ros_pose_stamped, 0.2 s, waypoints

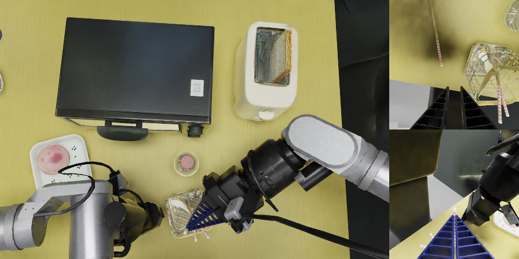R 201 -14 246, -62 73 -30, 71 68 18, 5. L 182 82 102, -14 -21 -97, 45 -88 13, 22. Camera 300 3 872, 15 -4 -99, 0 -100 4
right_pose: {position: {x: 0.2014, y: -0.0136, z: 0.2463}, orientation: {x: -0.268, y: -0.760, z: -0.297, w: 0.512}}
right_gripper: {position: 0.0045}
left_pose: {position: {x: 0.1823, y: 0.0818, z: 0.1022}, orientation: {x: 0.967, y: 0.222, z: -0.091, w: 0.090}}
left_gripper: {position: 0.0216}

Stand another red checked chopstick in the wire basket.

right_pose: {position: {x: 0.1959, y: -0.0084, z: 0.2428}, orientation: {x: -0.276, y: -0.742, z: -0.305, w: 0.529}}
right_gripper: {position: 0.0000}
left_pose: {position: {x: 0.1807, y: 0.0894, z: 0.0899}, orientation: {x: 0.969, y: 0.224, z: -0.076, w: 0.075}}
left_gripper: {position: 0.0223}
